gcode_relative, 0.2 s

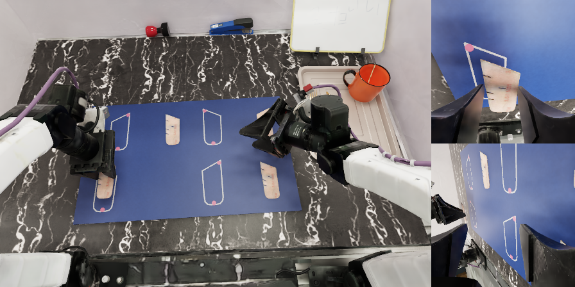R 324 -83 95, 52 71 -47, -5 -53 -85, 67. L 239 284 58, 15 -9 -98, 6 -99 10, 39. Camera 2 -1 702, 44 2 -90, 2 -100 -1

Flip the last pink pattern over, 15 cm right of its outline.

T1 G91 G1 X0.0 Y-4.2 Z7.5 A7.4 B1.1 C1.1 S67.7
T2 G91 G1 X11.5 Y-24.3 Z10.7 A-8.0 B-0.5 C-0.2 S34.6
